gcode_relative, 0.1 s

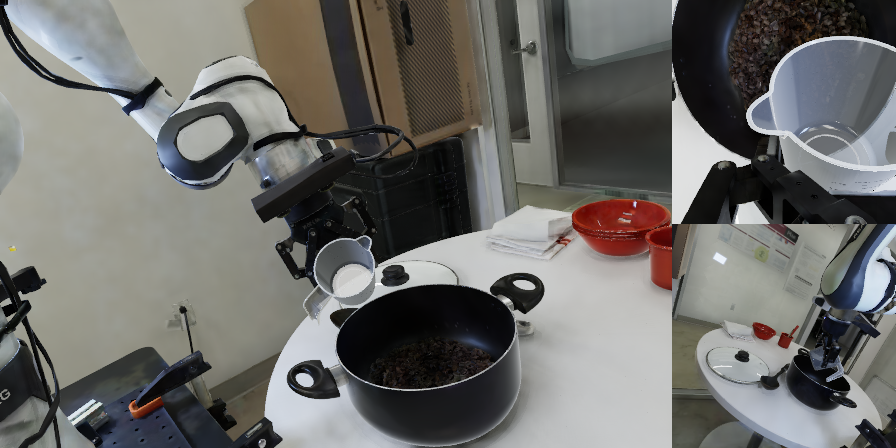R 433 9 174, 15 -28 -95, -87 42 -26, 73. Camera 93 -501 469, 52 79 -32, 76 -60 -23

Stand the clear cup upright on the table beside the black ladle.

G91 G1 X-3.1 Y9.8 Z-3.2 A-3.1 B1.3 C2.5 S34.0
